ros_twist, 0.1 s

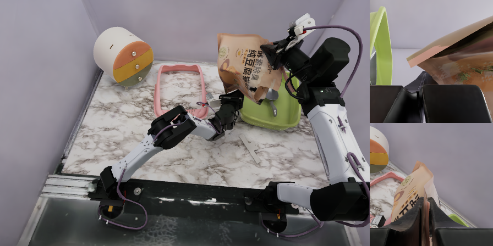R 380 -192 428, 79 60 10, 56 -78 29, 8. L 439 -186 157, 97 -17 16, -12 23 97, 0. Camera -184 27 827, 54 3 -84, 7 -100 1

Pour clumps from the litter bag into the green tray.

right_twist: {linear: {x: 0.004, y: -0.003, z: -0.003}, angular: {x: -0.04, y: 0.03, z: -0.06}}
right_gripper: {position: 0.000}
left_twist: {linear: {x: 0.004, y: 0.005, z: 0.013}, angular: {x: -0.04, y: -0.04, z: 0.03}}
left_gripper: {position: 0.000}
